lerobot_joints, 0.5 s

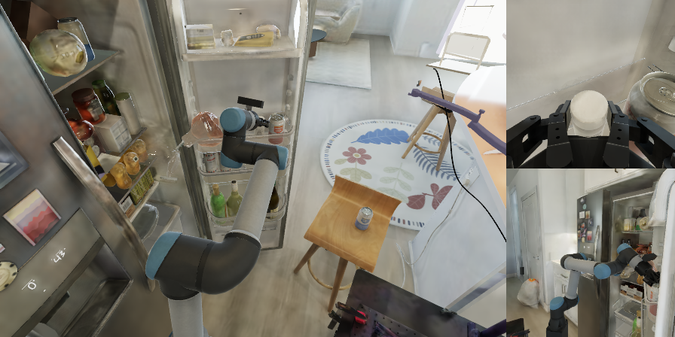R joints -215 -76 72 -143 -96 4, 683 -344 1160, 62 -56 -55, -67 -74 0, 41. Camera -199 1 1797, 68 -25 -69, -34 -94 0
{"j1.pos": -214.9, "j2.pos": -75.5, "j3.pos": 71.9, "j4.pos": -142.9, "j5.pos": -95.9, "j6.pos": 4.0, "grip.pos": 48}

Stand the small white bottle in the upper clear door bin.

{"j1.pos": -214.8, "j2.pos": -76.0, "j3.pos": 72.2, "j4.pos": -143.0, "j5.pos": -96.0, "j6.pos": 4.0, "grip.pos": 1}
